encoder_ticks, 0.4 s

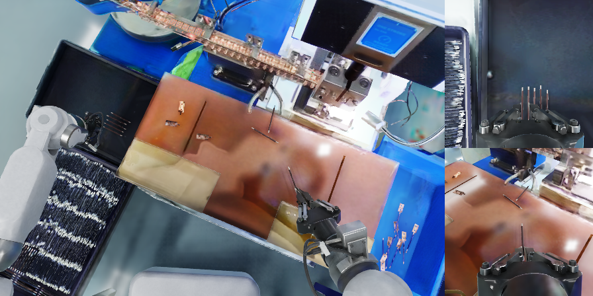R joints -129 -2 73 127 90 -21 21, 465 -257 34, 67 25 -70, 35 -94 0, 3. L joints 18 -66 3 -51 -120 12 -64, 666 309 -196, 33 1 -94, 88 -36 31, 12. Camera 348 -90 771, 27 1 -96, 5 -100 0
579,2020,2876,3488,3071,1809,2289,3,2253,1295,2081,1471,680,2183,1323,12

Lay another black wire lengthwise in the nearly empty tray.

557,1892,2887,3517,3115,1937,2358,0,2335,1416,2003,1182,619,2235,1291,22
